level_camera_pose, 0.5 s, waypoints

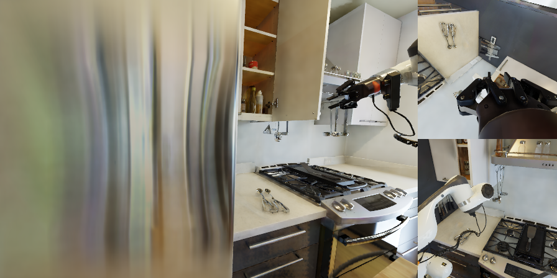R 594 -133 646, -84 43 31, -52 -81 -28, 42. Camera 444, 0 9 100, 100 -2 0
R648467412416543531448419472042

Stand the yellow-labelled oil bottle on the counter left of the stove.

R624464411432551553428439466042
